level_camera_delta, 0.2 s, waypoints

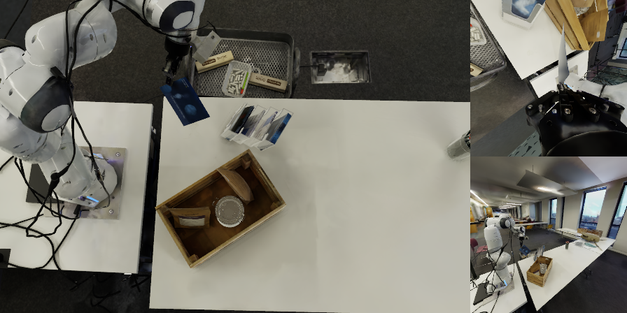R -199 1234 564, -28 84 -46, -28 -53 -80, 1. Camera 1517, 0 97 26, 100 0 0

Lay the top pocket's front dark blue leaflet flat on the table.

R485520484488473503499
